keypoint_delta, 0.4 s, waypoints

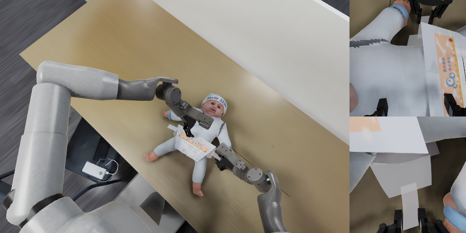R 222 915 50, -35 86 36, 71 -1 70, 20. L 99 787 174, 48 82 -31, -53 -1 -85, 72. Camera 937, 0 96 28, 100 0 0

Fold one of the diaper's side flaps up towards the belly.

R492483511531512499502512471 L477494505512499515494498485
